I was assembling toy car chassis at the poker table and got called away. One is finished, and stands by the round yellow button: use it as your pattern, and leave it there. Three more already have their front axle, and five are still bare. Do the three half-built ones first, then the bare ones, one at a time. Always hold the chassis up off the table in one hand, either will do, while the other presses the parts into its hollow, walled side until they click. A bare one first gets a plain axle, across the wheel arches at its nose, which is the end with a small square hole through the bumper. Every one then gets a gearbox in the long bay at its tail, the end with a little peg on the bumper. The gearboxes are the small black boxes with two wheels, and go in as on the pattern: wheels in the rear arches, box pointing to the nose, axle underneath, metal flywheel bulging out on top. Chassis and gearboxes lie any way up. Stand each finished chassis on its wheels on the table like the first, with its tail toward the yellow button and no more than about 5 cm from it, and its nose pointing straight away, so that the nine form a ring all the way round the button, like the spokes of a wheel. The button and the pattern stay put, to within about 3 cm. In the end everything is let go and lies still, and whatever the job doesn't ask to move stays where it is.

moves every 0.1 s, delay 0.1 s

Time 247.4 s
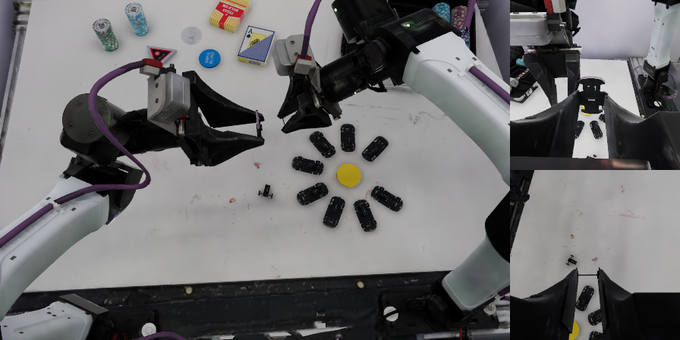C568 R510646328412544483481499598027 L503626317599485508508500400028

R499416467496508536490
R494430479498506529490
R492445487498505523490
R489461496500504516490
R487472500501503511490
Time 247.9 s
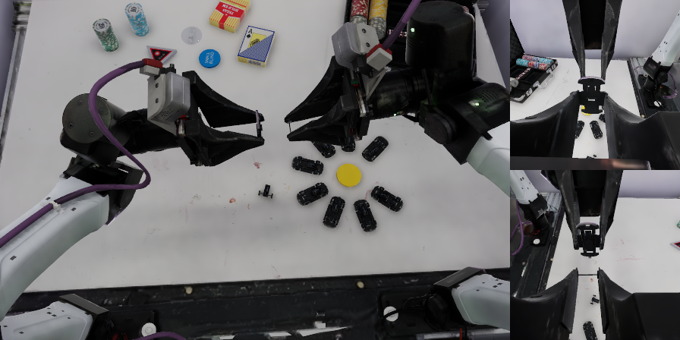C568 R510625317401512490490503599027 L503626317599485508508500400028

R485479500503502507490
R485484502504502505490
R487489505504504503490
R488492508504505502490
R491495510504505502490
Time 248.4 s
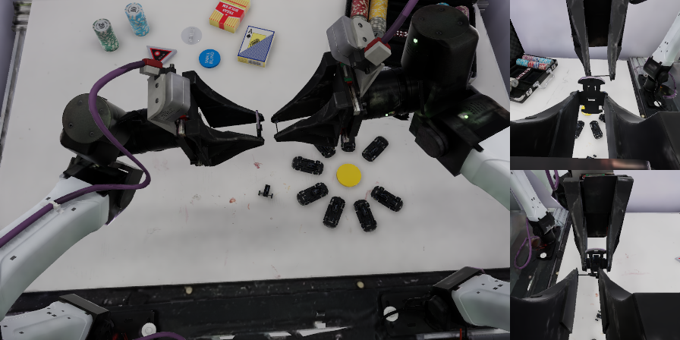C568 R505621314401507487487504599027 L503626317599485508508500400028

R494495511504505502490
R496494511505505502490
R497493510505505502490
R498494509505505502490
R498494509505505502490
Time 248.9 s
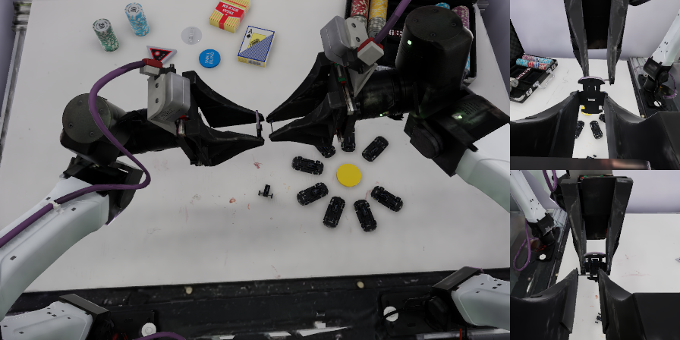C568 R504622315401507488488503599027 L503626317599485508508500400028

R498495507504504501490
R499496505502503501490
R499498502
R500498501
hold
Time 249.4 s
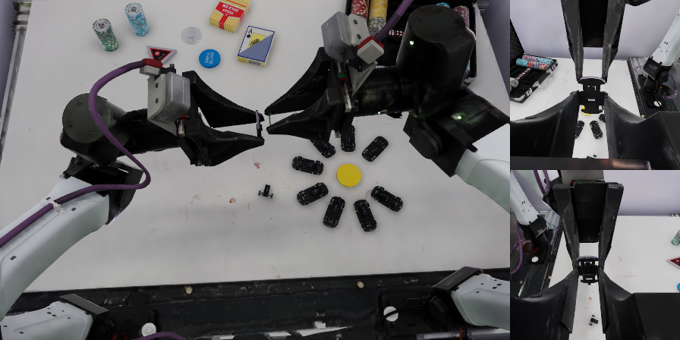C568 R503620317401506492492500600027 L503626317599485508508500400028

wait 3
R498500499
R496500499
R493500499
R492500499
R491500501
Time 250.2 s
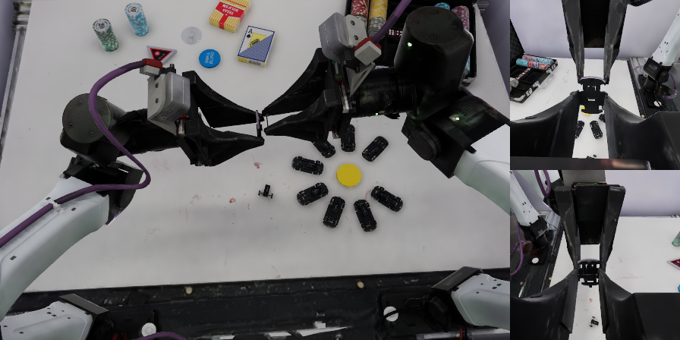C568 R502620316401506492492500600027 L503626317599485508508500400028

R490501502
R490500501
R490500501
R492500501
R494500501
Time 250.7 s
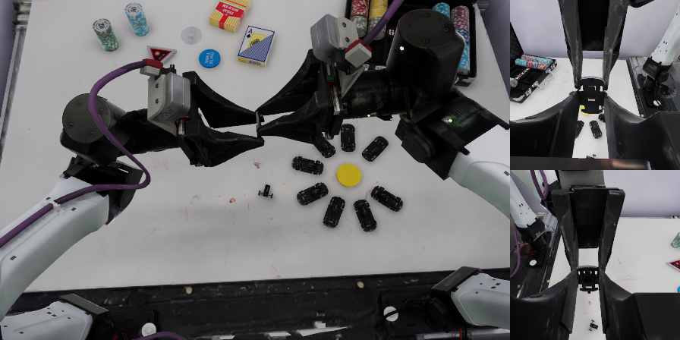C568 R500620316400506492492500600027 L503627316599485507508500400028

R495500501
R496500501
R496500501
R496500501
R496500500
R497500500
R498500499
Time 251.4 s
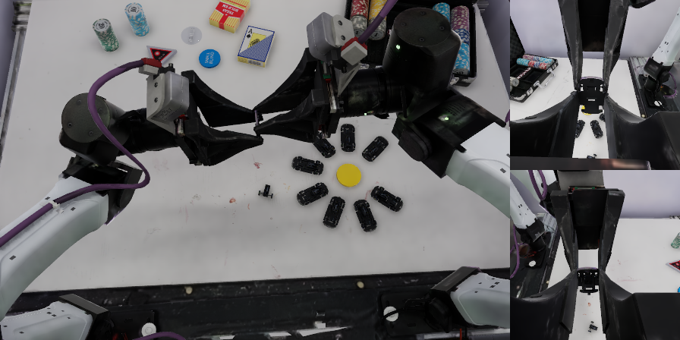C568 R499620317400506492492500600028 L502627317599485508509500400028

R498500498
R498500498
R498500498500499500514
R498500498500499500511
R498500498500499500510
hold
R502498501
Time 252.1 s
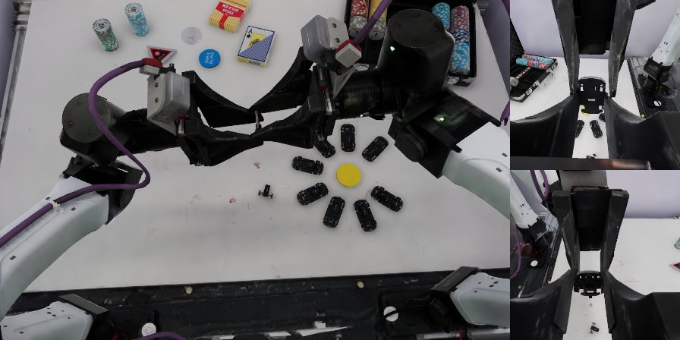C568 R498621316401506491491500600038 L503627317599485508508500400028

R502498501
R502498501
R502498501
R510499502500501499500 L494500499
R518500502499502499500 L488500499
R525516503490512491522 L472507498500497501490
R530531501481522484522 L458516496499495503490
R525552498470533476516 L448528494497491506490
R520571500462541470500 L449534492497489508490
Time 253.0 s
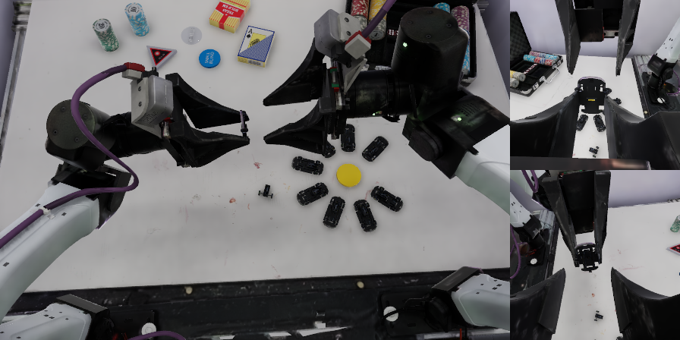C568 R505624318401515506507511599059 L493629317598486515515501401028

R513589502454547465500 L458537491496490509490
R511599504450551462500 L465540493495491509490
R512602507450554460500 L476537495494494508490
R513596509452556459500 L483533497494496506490
R512586509456557461500 L490525496494499505490
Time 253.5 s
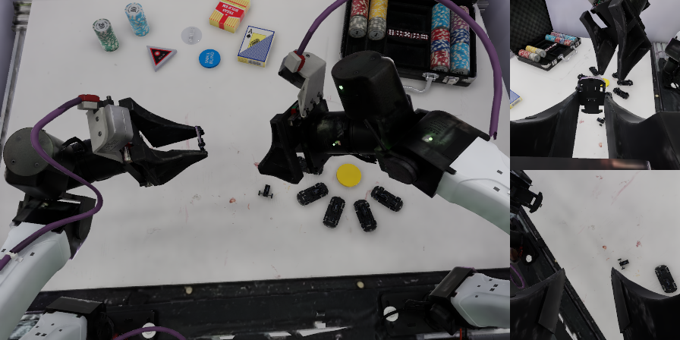C568 R504656317432567528566541563059 L481636316596493528528502404029

R511580505458557462500 L493519496495500503490
R512576501461554464500 L495515496496500502490
R512574497462551465500 L495513496497501502490
R513564493468542470500 L496512496497501502490
R513554490474535475500 L496512496497501502490
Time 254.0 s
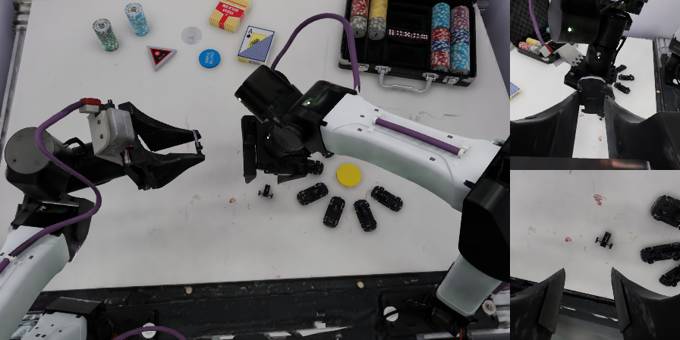C568 R503689320487599509599514492059 L480639316596495529529501404029

R514536489483523483500 L497511496497501501490
R513522491490515489500 L498507497
R510514495495508493500 L499503498
R507513497497505495500
R506515498498503495500
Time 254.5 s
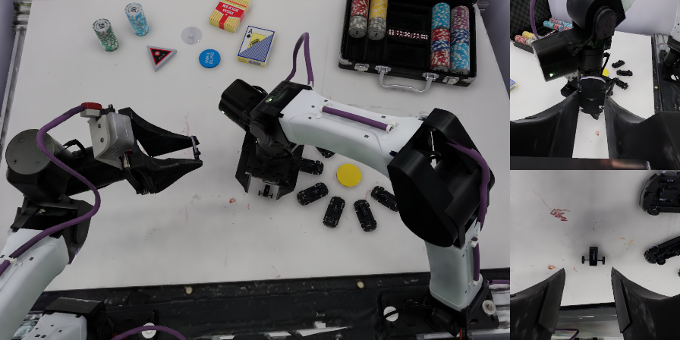C568 R504696319496600501597504476059 L479641315596496528528499404029

R506516498498502496500
R506512499499501496500
R507508499499501497500
R508507498499501496500
R508506497499501496500
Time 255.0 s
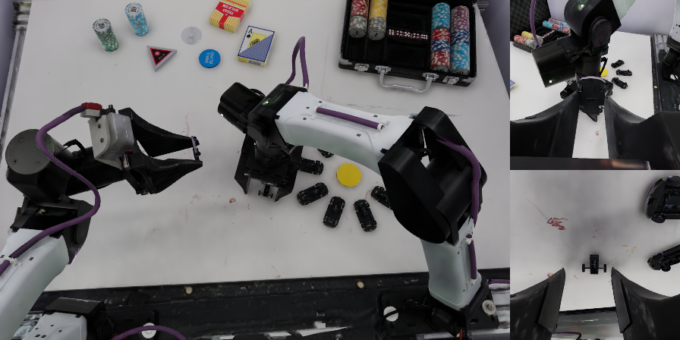C568 R504699319497600500597503475059 L479641315596496528528499404029

R509506496498501496500
R509506497498501496500
R509506497498500496500
R508506496499500496500
R506504496
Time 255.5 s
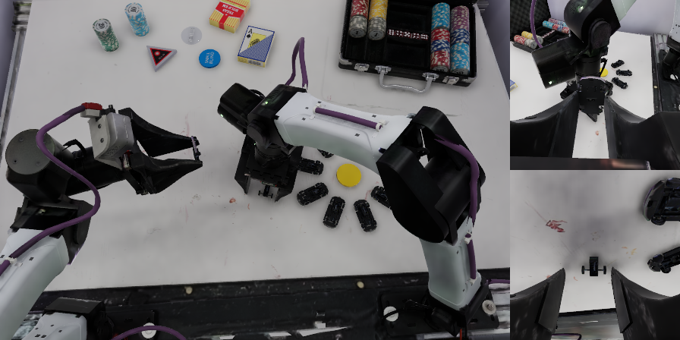C568 R504700319498600500597502475059 L479641315596496528528499404029

R505502496
R504501497
R503500497
R502500498
R501500498
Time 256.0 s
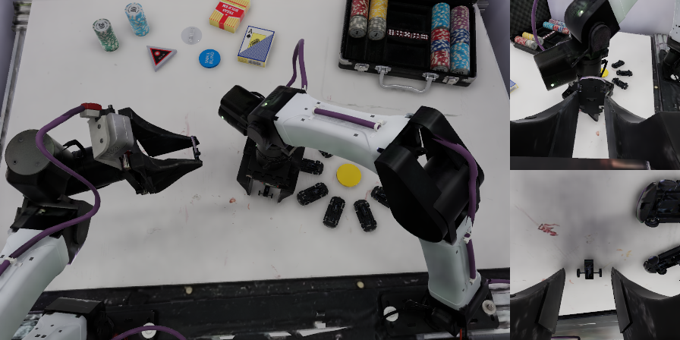C568 R506701319500600500597500475059 L479641315596496528528499404029

hold
hold
hold
hold
R500499500500500501460
R500499501500500501460
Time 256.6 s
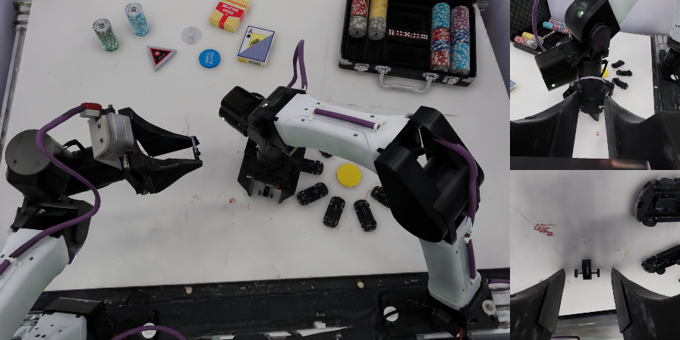C568 R506701318501600499597499474038 L479641315596496528528499404029

R499499501500500501460
R498499501500500501473
R498499501500500501473
R498499502500500501473
R498499502
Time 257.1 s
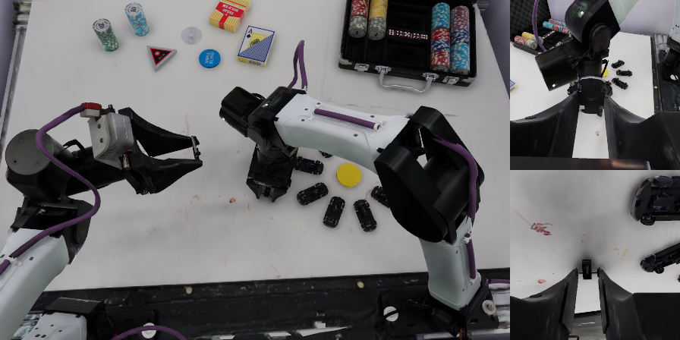C568 R506701318501600499597498474028 L479641315596496528528499404029

R498499501
R497499501
R497499501
R496493502502500503490
R495487504503500504490
R495479504503499504490
R496472503504499505490
R497454504513490512490
R498436505522482519490
R501427505533472527490 L507499500500502499490
R501426507541464533490 L515499501501504498490
R498436511547459535490 L534497501502509494490
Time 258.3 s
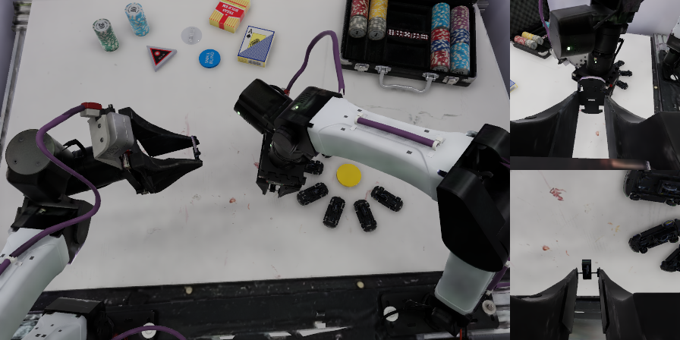C568 R510683316480596518598521494028 L480642315596496527527498404029

R494443514549457536490 L550494501504513491490
R489445517551455538490 L554488502506513489490
R487442517553454539490 L550480505508511488490
R484437514555453541490 L535472506511506488490
R483431510557451542490 L525471505511503489490
